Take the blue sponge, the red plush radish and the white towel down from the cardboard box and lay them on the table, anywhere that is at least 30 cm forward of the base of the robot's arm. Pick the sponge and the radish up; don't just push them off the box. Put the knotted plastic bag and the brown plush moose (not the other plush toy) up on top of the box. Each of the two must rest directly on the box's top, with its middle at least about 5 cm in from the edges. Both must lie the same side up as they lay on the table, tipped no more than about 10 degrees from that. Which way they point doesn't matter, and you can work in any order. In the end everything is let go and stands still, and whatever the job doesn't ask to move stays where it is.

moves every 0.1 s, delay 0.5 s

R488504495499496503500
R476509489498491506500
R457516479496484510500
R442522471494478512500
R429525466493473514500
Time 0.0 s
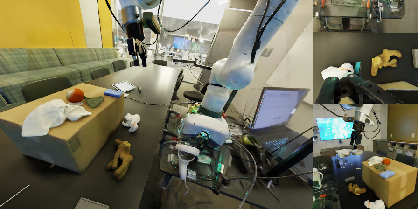C531 R489532374529592474472482406085e582437370

R421527465493471515500
R417528465494470516500
R416528465494470516500
R415527464495469516500
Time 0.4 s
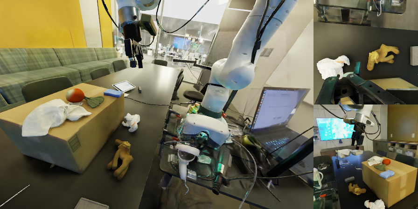C531 R483534371525594475482479404085e579438370

R415526464495469516500
R414526464496469516500
R414527465498469516500
R413528466499468516500
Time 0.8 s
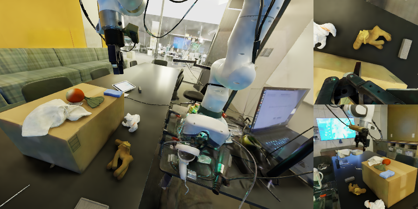C531 R463543361516596476513474404085e566440370

R413528466501468516500
R413528467501468516500
R413528467502469516500
R420525471502472515500
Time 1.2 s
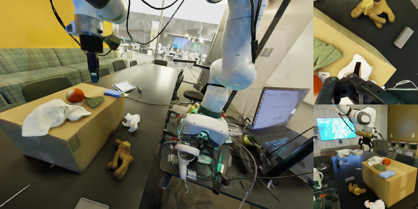C531 R438552349506597476548476416085e548449370

R427523474502475513500
R441517480502481511500
R452512485502485509500
R466506492501490506500
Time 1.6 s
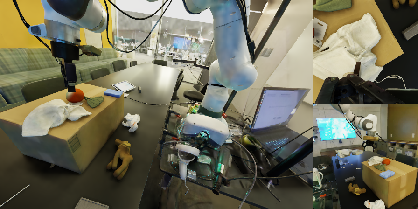C531 R416560339497597477575487435085e533460368

R476501496501494504500
R484498498501496502500
R489497499501497501500
R493497499
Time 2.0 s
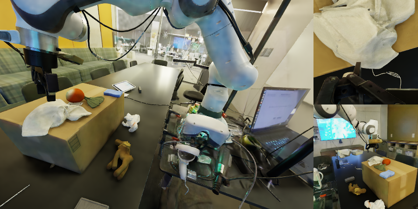C531 R402566333492597478586495450085e523471367

R495498499
R496499499
R497500499
hold
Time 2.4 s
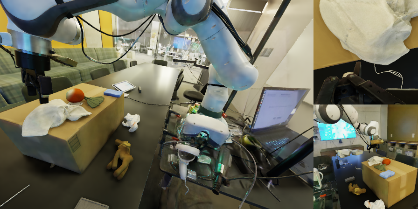C531 R397568331490597478589499454085e519477366

hold
hold
hold
hold
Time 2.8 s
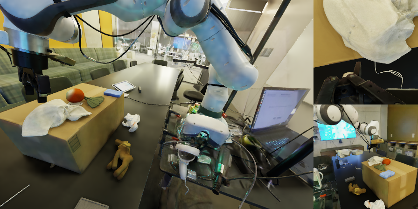C531 R395567331490597478590500456085e519478365

hold
hold
hold
hold
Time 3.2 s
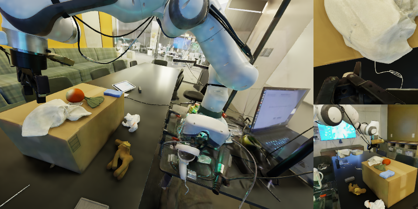C531 R395567331490597478590499456085e518479365

hold
R500512503500502500500
R499524505
R497538503500503500500
R495548501500503501500
R493548499500503502500
R493543497500503502500
R493534496501502502500
R493526496
R492520496
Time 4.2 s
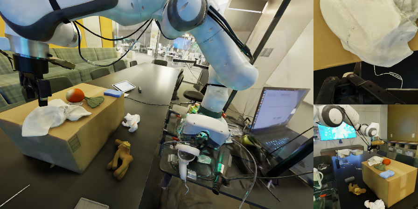C531 R395574331491597478590498456085e517482365

R492518497
R493515499501502502460
R493512500501503502460
R494509502501503501460
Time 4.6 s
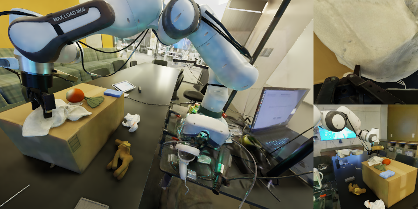C531 R395585330491597478589498455085e514487365

R495509502501503501460
R495509503501503501460
R495507503501503501460
R495507503501502501460
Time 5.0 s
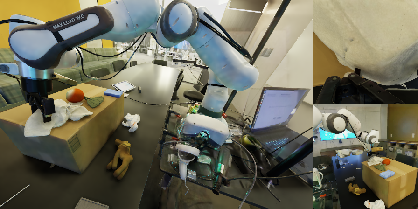C531 R394588329490597478590499456073e513489364

R497509504501502501460
R497508504501501501460
R498508503500501501460
R499495506
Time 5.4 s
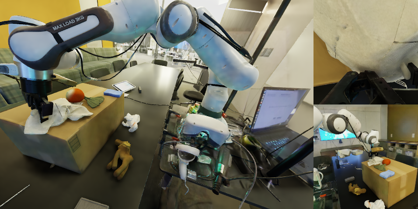C531 R394588328490597478589499455046e513490364

R501482508
R501460508
R503438507
R505422504
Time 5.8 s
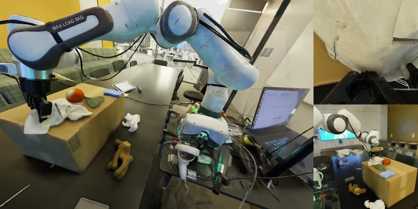C531 R393588328490597478589499454044e513490364

R508414502
R510421501
R511432501
R511456500
R510475499
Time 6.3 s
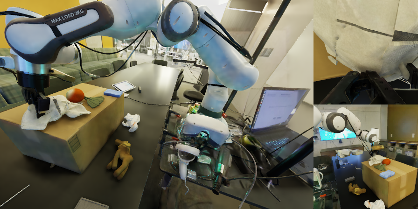C531 R391581330487597479589501454044e514487364

R509488499
R509492499
R508492499
R508492499
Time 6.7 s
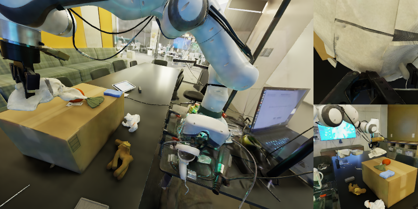C531 R391560331487597479589502454044e518480364

R507492499
R506492498
R505493498
R504496498
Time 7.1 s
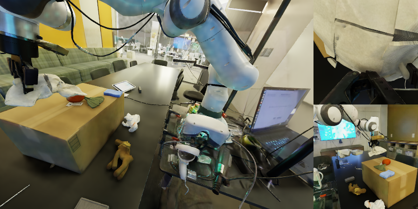C531 R391557331487597479589502454044e518479364

R503499498
R502502499
R502503499
R501502500
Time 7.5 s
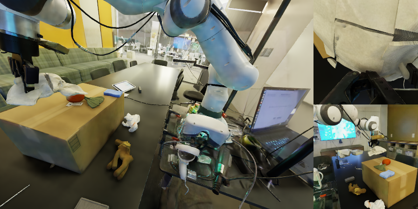C531 R393556331488597479589500454044e519478365

hold
hold
hold
hold
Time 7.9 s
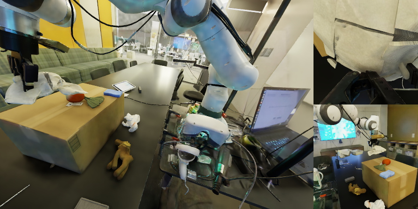C531 R393555330489597478589499454044e519478365

hold
hold
hold
hold
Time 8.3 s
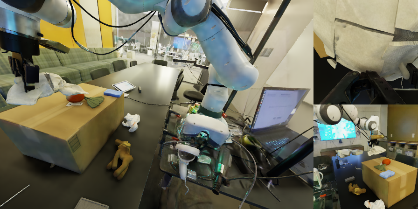C531 R394556330489597478589499454044e519477365

R499485500501502500490
R499470500501505500490
R501445503501510499490
R504426506502513497490
R519430525503517496490
R532444544504519496490
R545474563504520496490
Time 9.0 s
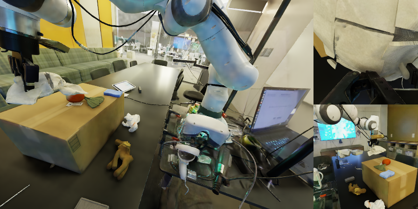C531 R393553331488597478588500452044e520476365

R558498574503519496490
R564513579502518496490
R568519579502518497490
R570519577502518498490
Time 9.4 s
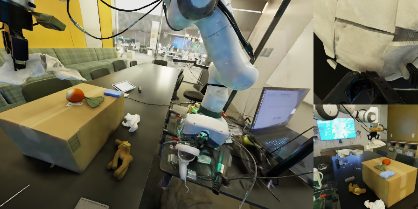C531 R395535333486597479582499442044e524471366

R570517574502517498490
R569514572502517499490
R567513571502517499490
R565512570501517500490
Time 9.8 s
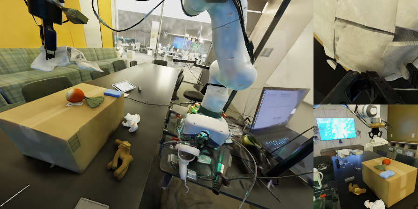C531 R409533357486598484569498427044e538456371

R563512570501517500490
R561511570501517501490
R559511570501516501490
R558511569501515501490
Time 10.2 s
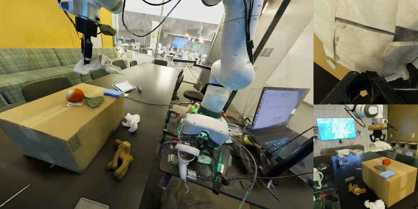C531 R427538380486598489556498417044e552446374

R556510569501515501490
R555510569501514502490
R554510570501514502490
R553510571501514502490
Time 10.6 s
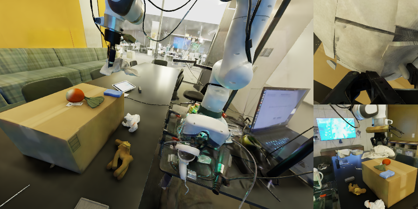C531 R443542400486599492542498409044e563442376

R552510571501514502490
R550516570501514502490
R548522568501514502490
R531517547501510502490
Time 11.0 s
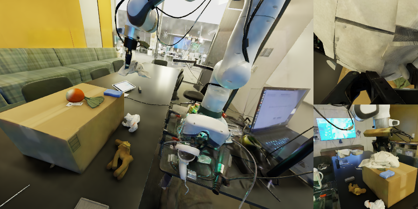C531 R460547422485599495525499403044e571439377

R514510527501505501490
R499504511
R491500505
R491499504
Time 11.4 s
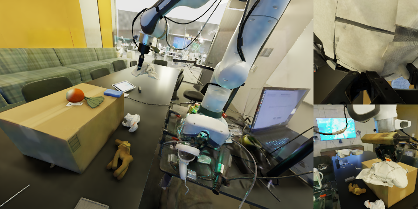C531 R479553446483599499506500400044e576439379

R491499504
R492500504
R493500504
R494500504
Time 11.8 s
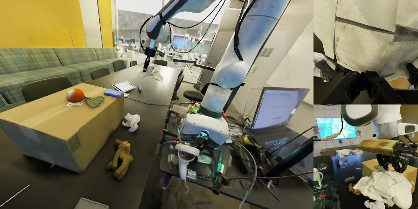C531 R485555452482598500501500400044e577439380

R496500504
R499500503
hold
R502499500
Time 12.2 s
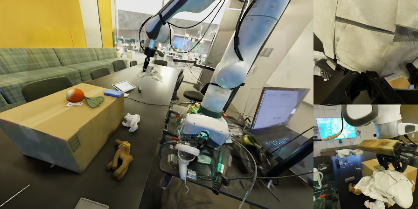C531 R484555452482598501501501400044e576439381

R503499500
R502499499
R502499499
R502499498
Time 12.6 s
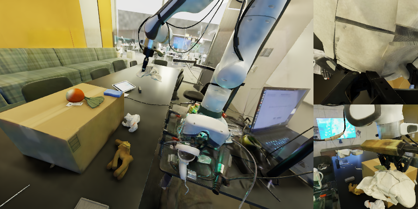C531 R482556453482598501502501400044e575439381

R502499498
R501499498
R501499498
R506525505500505501490
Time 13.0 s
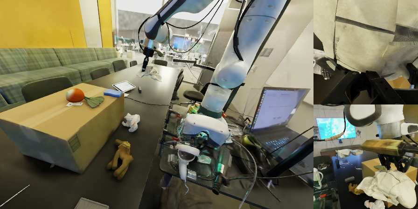C531 R483556453482598501502501400044e575439382

R512551512500511501490
R511577512501515501490
R509596510501516501490
R504603506502516501490
R501603504502516501490
R499602504502516501490
R498601505502516501490
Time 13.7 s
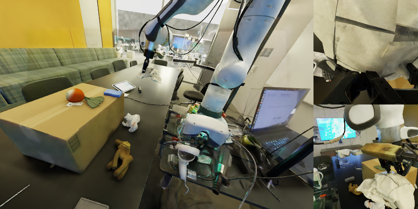C531 R484561454481598501496500400044e572440383

R498600507502516501490
R497599509501516502490
R495594510501515503490
R495589510501514504490
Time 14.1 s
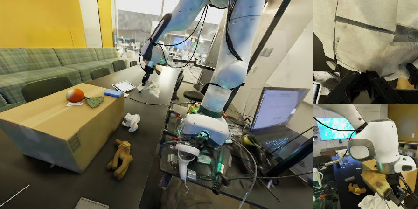C531 R486589455480598504480500402044e557447391

R494577510501512504490
R493567509501510503490
R492555508501507503490
R491547507502504503490
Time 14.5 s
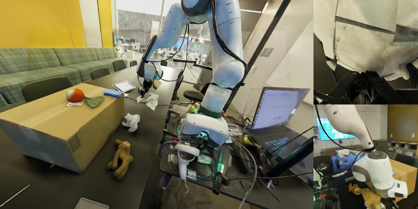C531 R487616454481598508466500406044e542462403

R490534505502502503490
R491525505502501503490
R492514505502501503490
R493507505502501503490
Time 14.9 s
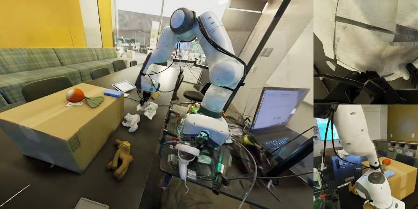C531 R488641455481598509455500410044e537481418

R494502504501501503531
R494501503501500503531
R495500502501500502531
R495500502501500502524
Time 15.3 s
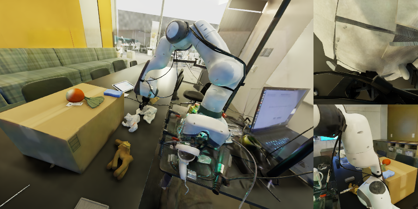C531 R487649455481598510454500411044e535490423

R497501501501500502515
R498502501501501501506
hold
hold
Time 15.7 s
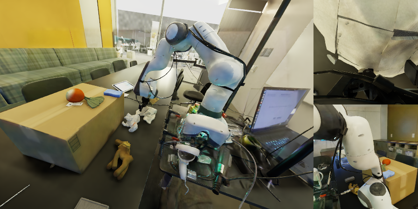C531 R487650456480597510454500411055e535492424

hold
hold
hold
hold
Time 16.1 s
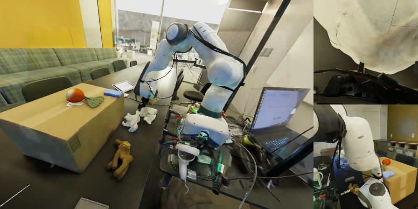C531 R486650456478597511454500411075e536493425

hold
hold
hold
hold
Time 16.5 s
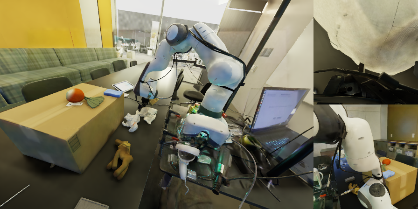C531 R486651456478597511454500411075e536493425

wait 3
R502499501
R502499501
R505485499
R508472497
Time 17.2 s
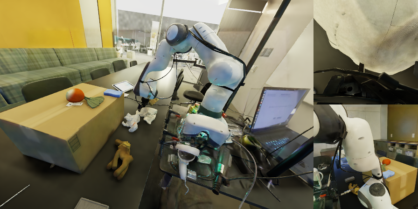C531 R485651456478597511454500411075e536493425

R508455489497510499500
R508442479493520497500
R503443453490528496500
R495447431489532496500
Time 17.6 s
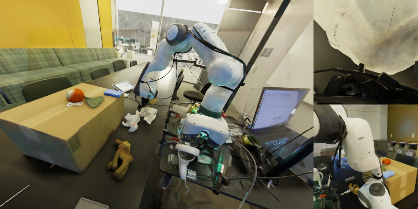C531 R485651456478597511453500411075e536492425

R491459411490531496500
R494472403491529495500
R498484404491526495500
R501490408492525495500
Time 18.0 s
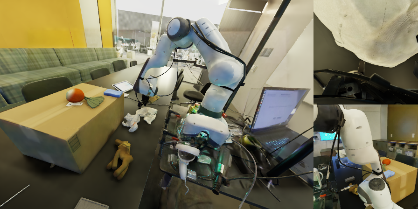C531 R486642456481597512443498418075e534485418

R502496414492527494500
R502500417492530494500
R503508430492532493500
R504515443493533493500
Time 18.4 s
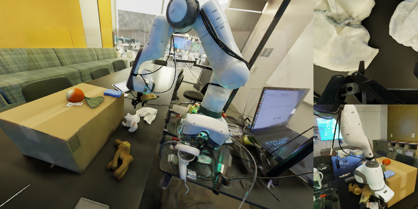C531 R479631432486599509421494439075e526473391

R507519467494528493500
R508523486495523493500
R507519499496515495500
R506515504497508496500
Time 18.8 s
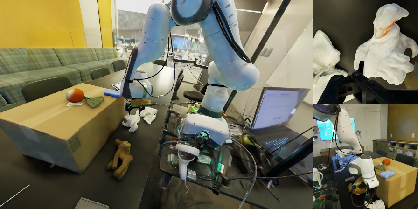C531 R476630405492600505407494463075e523471368

R505510504498504497500
R505508501497502498500
R505507499497501498500
R505506498497501498500
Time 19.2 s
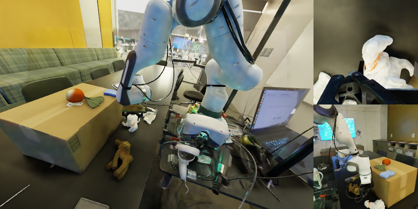C531 R476634393498600502400498491075e523473356

R504506499498501498500
R503504500
R501503501
hold
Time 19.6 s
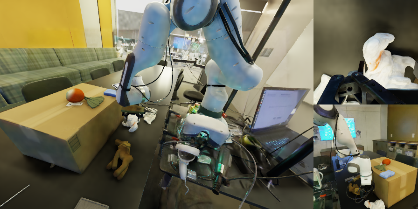C531 R476635394498600503400498493075e522474356

hold
hold
hold
hold
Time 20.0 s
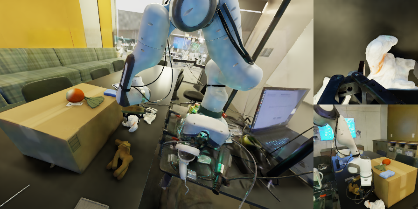C531 R477636394500600501400500494075e522475356

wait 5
R500514503
R499529507
R499542508
R498551510
R498548510
R496543508
R495534506502498501500
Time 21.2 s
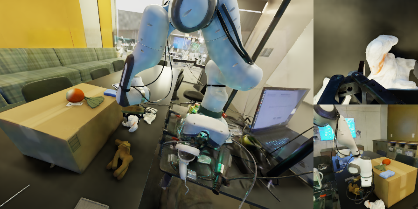C531 R477638393500600500400500495075e520478357

R494527505502498502500
R494518505502498502460
R495511505502498502460
R496506505502498502460
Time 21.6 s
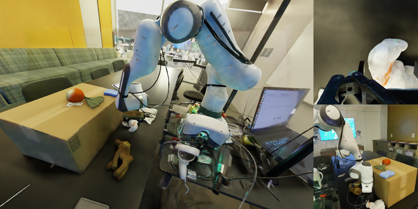C531 R478650395502600499400502496075e515486361

R497503505502498502460
R497502504502498502460
R498502504502498501460
R501502503501498500466
